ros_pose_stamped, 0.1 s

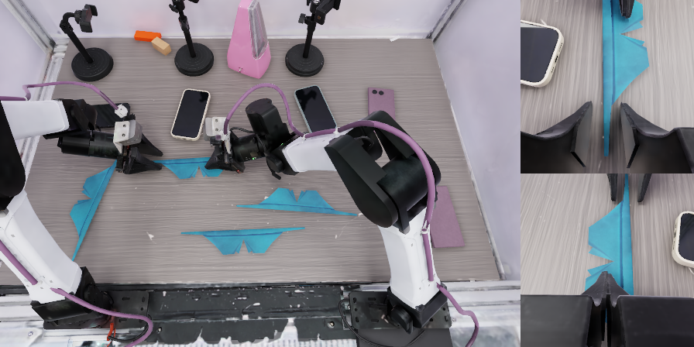R 322 101 22, -9 94 -33, 99 10 0, 0. L 338 232 19, 7 -89 -45, -100 -8 2, 32. Camera 15 -13 709, 38 -1 -92, 0 -100 1
right_pose: {position: {x: 0.3219, y: 0.1010, z: 0.0221}, orientation: {x: -0.548, y: -0.606, z: -0.387, w: 0.428}}
right_gripper: {position: 0.0000}
left_pose: {position: {x: 0.3378, y: 0.2321, z: 0.0189}, orientation: {x: 0.629, y: -0.572, z: 0.382, w: 0.361}}
left_gripper: {position: 0.0325}

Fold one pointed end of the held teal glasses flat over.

right_pose: {position: {x: 0.3212, y: 0.0989, z: 0.0173}, orientation: {x: -0.558, y: -0.604, z: -0.379, w: 0.425}}
left_pose: {position: {x: 0.3361, y: 0.2339, z: 0.0152}, orientation: {x: 0.633, y: -0.573, z: 0.377, w: 0.360}}
left_gripper: {position: 0.0018}
